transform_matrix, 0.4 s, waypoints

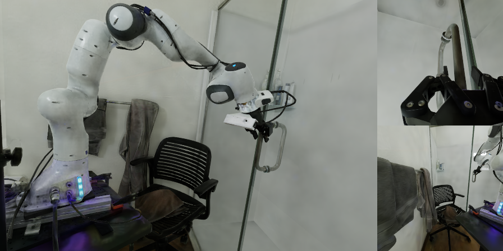R 591 -458 406, 63 -15 -77, 22 97 0, 50. Camera -206 -752 545, 73 66 -15, 68 -73 11
matrix: -0.747 0.222 0.627 0.591 0.167 0.975 -0.147 -0.458 -0.644 -0.005 -0.765 0.406; gripper: 0.050

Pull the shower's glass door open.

matrix: -0.749 0.228 0.622 0.589 0.172 0.974 -0.150 -0.459 -0.639 -0.005 -0.769 0.405
